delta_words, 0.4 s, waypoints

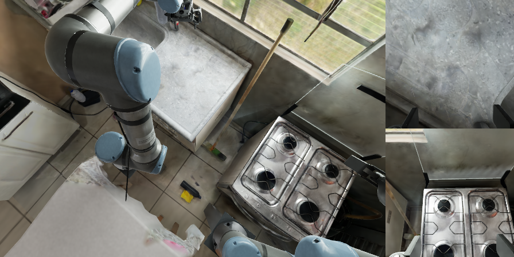R 437 481 25, 30 87 39, 80 -1 -61, 87. L -35 719 701, 2 100 6, -100 1 6, 88. Camera 1821, 0 96 27, 100 0 0

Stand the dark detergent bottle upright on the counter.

R open 1 L left 202 up 24 near 4 tipnear 1 ccw 20
